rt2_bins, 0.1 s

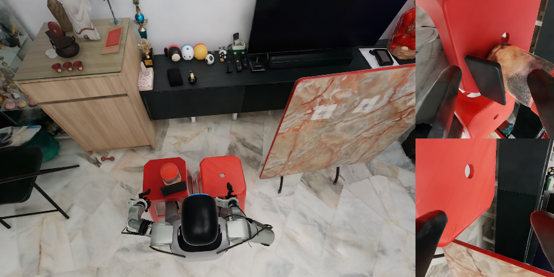R 262 -159 122, 86 5 -51, 51 2 86, 72. L 246 283 128, 64 -12 -76, 76 -2 65, 58. Camera -129 -22 1289, 54 -3 -84, -5 -100 0

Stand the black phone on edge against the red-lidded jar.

1 128 128 128 128 128 128 0 128 128 128 128 128 128 50
